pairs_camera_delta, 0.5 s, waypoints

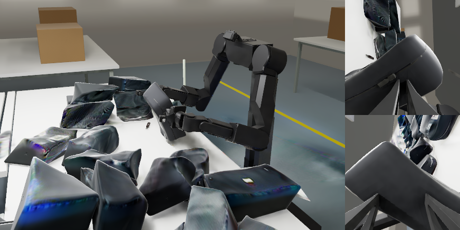R -78 -81 1896, 12 30 -95, -14 95 28, 68. L -20 -18 1745, -55 -31 77, 12 -95 -29, 10. Camera 790, 0 -94 -34

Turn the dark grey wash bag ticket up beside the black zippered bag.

R: position x=+6 y=-5 z=-11 rotation rx=-3.2 ry=-21.8 rz=+21.0 grip=+1 | L: position x=+0 y=-16 z=+8 rotation rx=-14.2 ry=+4.2 rz=+26.9 grip=-1
